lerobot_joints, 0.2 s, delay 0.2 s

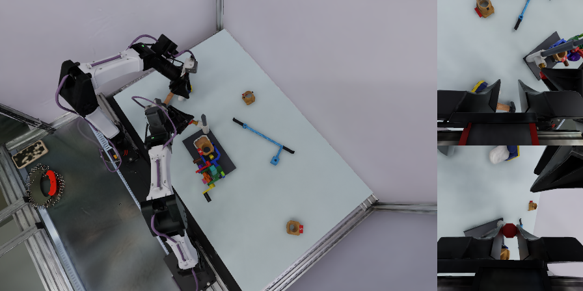R joints 67 130 107 -22 27 -43, 310 185 117, 66 40 -63, 69 -1 72, 32. L joints 12 98 74 -41 43 37, 380 283 142, 45 -61 -65, -64 -73 25, 42. Camera 217 -169 955, 15 21 -97, 81 -59 0
{"right_j1.pos": 66.5, "right_j2.pos": 129.8, "right_j3.pos": 106.6, "right_j4.pos": -21.6, "right_j5.pos": 26.6, "right_j6.pos": -43.4, "right_grip.pos": 38, "left_j1.pos": 11.5, "left_j2.pos": 97.6, "left_j3.pos": 73.6, "left_j4.pos": -40.8, "left_j5.pos": 42.7, "left_j6.pos": 36.6, "left_grip.pos": 50}

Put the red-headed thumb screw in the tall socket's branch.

{"right_j1.pos": 65.6, "right_j2.pos": 129.4, "right_j3.pos": 103.9, "right_j4.pos": -18.2, "right_j5.pos": 26.2, "right_j6.pos": -44.4, "right_grip.pos": 23, "left_j1.pos": 11.5, "left_j2.pos": 97.6, "left_j3.pos": 73.6, "left_j4.pos": -40.8, "left_j5.pos": 42.7, "left_j6.pos": 36.6, "left_grip.pos": 50}
